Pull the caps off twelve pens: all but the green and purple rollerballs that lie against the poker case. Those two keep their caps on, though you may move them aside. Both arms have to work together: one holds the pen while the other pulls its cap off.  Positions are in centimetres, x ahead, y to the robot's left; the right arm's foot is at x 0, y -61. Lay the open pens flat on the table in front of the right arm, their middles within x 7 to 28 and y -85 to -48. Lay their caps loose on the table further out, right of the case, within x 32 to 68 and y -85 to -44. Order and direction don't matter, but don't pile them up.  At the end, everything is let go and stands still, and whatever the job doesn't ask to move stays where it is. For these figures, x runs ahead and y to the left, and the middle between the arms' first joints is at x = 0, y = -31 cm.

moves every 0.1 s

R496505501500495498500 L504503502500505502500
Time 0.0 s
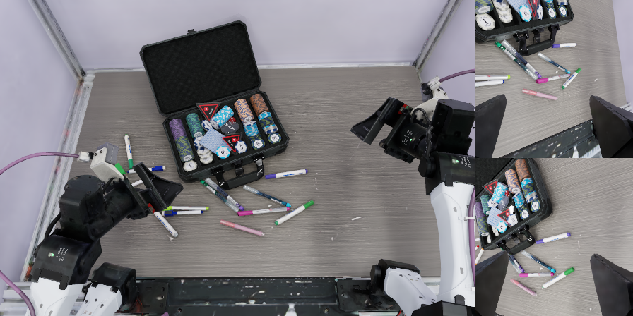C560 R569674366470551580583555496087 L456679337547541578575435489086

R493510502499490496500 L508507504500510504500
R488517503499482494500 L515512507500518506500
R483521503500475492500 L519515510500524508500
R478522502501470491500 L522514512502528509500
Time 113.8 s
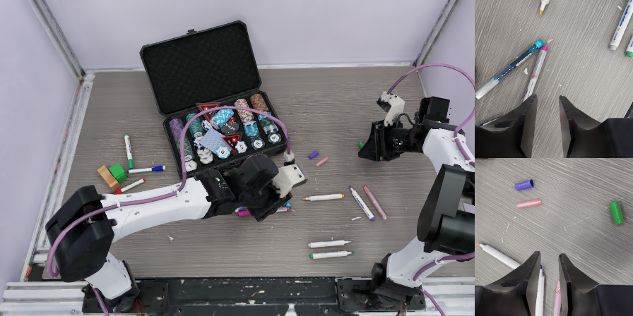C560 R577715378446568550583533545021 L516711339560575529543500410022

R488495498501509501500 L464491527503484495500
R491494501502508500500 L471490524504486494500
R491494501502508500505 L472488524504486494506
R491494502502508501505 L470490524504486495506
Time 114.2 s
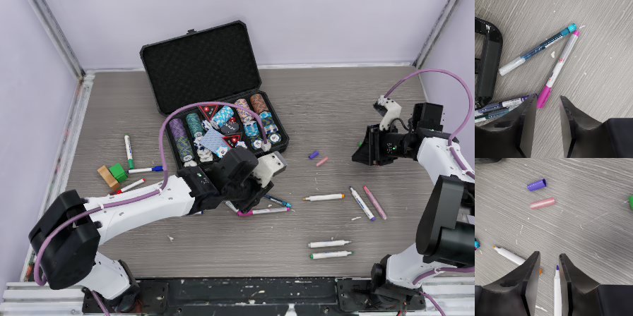C560 R573715375446567551584538539021 L506712345555575536555500416023

R489495499502509502500 L465491528504484495505
R491495501502508500500 L471491524505487495500
R491493502503508500500 L471492523505487495500
R491493503503509501500 L470492523504487495500
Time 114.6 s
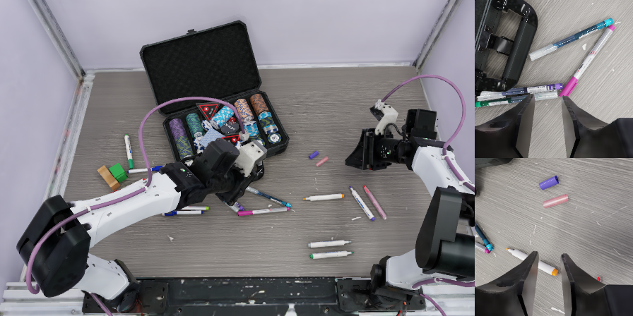C560 R568715372446566553584543533025 L494712353549575544567500425027

R489495500503509502500 L464492528505484495500
R492495502503508501500 L472491524505487495500
R492494503503508501506 L472491522505487496507
R491493504503509501506 L471492523505487496507
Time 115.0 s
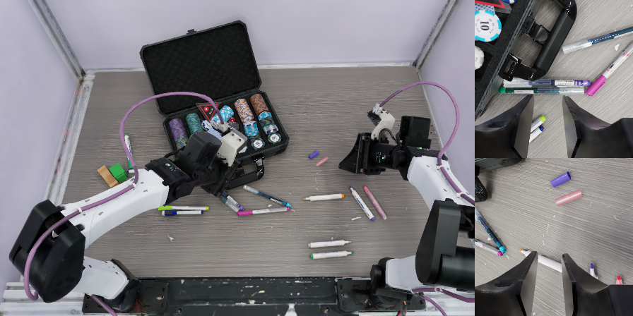C560 R564715369446564554584547528026 L485712358544575550575500434029

R488495501503510502500 L463493527505485496505
R491494502503509501500 L469493522505487496500
R492494504504509501500 L470492522506487497500
R492493504504510502500 L470492523506487497500
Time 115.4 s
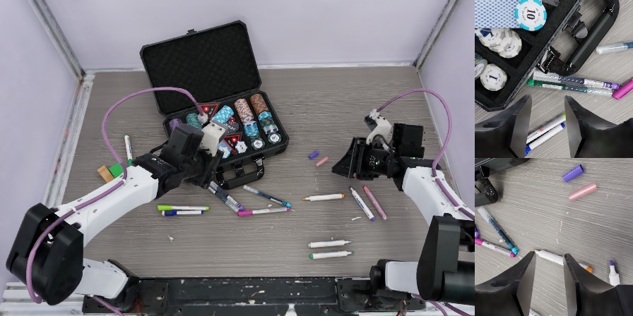C560 R559714366446563556583551522030 L475713364537575555583500444034

R489495502504510502500 L463493527506485497500
R492494503504509502500 L469493524506487497500
R492492505505509502505 L470493523506488497506
R491493505504510502505 L470494524506488497506
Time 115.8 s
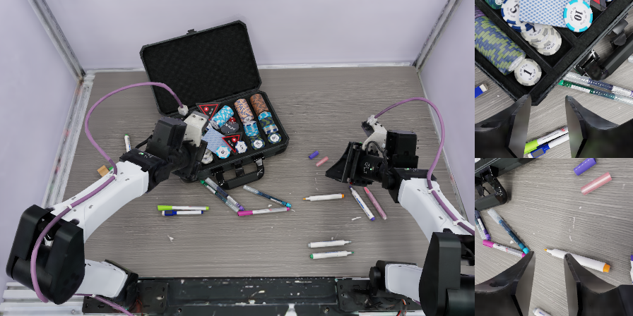C560 R555715363446561558581556516033 L463712371528575560590500457037

R488494502504511503500 L462494528506485497505
R491493505504510502500 L470495524506488498500
R492492506505510502500 L472495525506488498500
R492492507505511503500 L471494527506488498500
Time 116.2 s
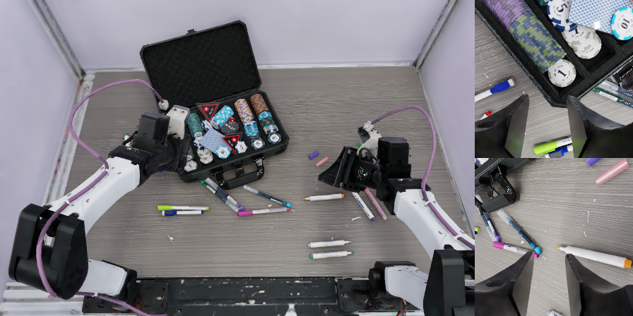C560 R551715360447560559580559511034 L454713375521575563595500468039

R489493503505511504500 L463492533506485498500
R492493505505510503500 L470489530507487498500
R492491507506511503506 L472485532509488498506
R491491507506512503506 L471484533509487498506
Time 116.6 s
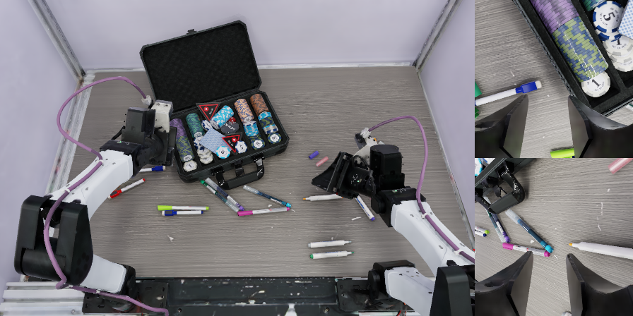C560 R546715357447558562577563506038 L443716381512576564598500482043

R488492504506512504500 L462485537509485499505
R492491506506511503500 L468485533509487499500
R494490509506512504500 L468486532509487499500
R494490509506512504500 L467485532509487499500
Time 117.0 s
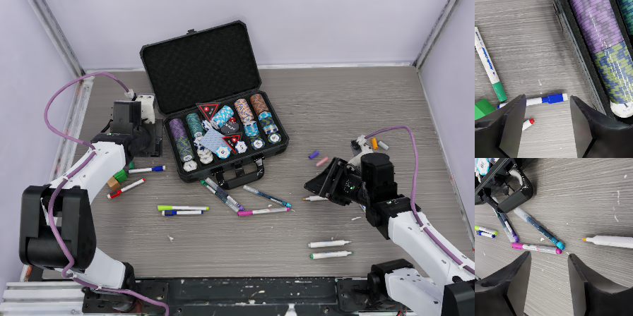C560 R541715353448557564574567502040 L433716387504576565600500494045

R491491506506512504500 L460485537509484500500
R493490507507511503500 L466485532509486500500
R494489509507511504500 L467488531509486501500
R495489510507512504500 L466490531509486500500
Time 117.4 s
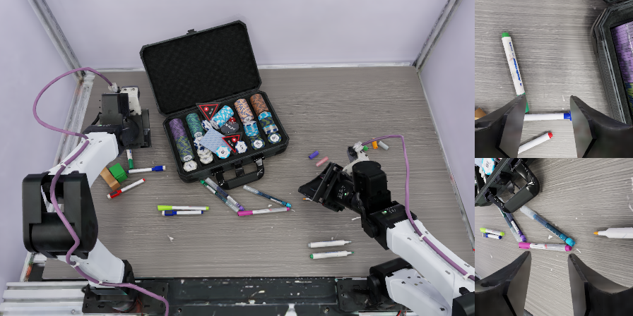C560 R538715351449555566572569498040 L423717393495576565600501507045

R493489508507512504500 L459492535509484501500
R495489509507510503500 L465491531509487501500
R496488510507511504500 L471501527509489501500
R497488511507512504500 L477509524509491501500
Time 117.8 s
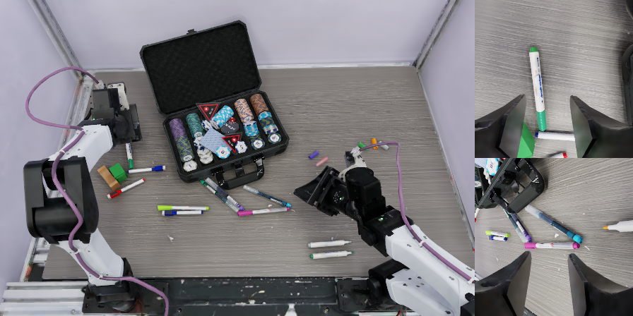C560 R535716349450554568570571495040 L414720399488576564598501518045

R495489509507511504500 L478515524509491501500
R497488510507510504500 L481509520508493501500
R499487512508510504500 L486507516509495501500
R499488512507509503500 L491505513509496501500
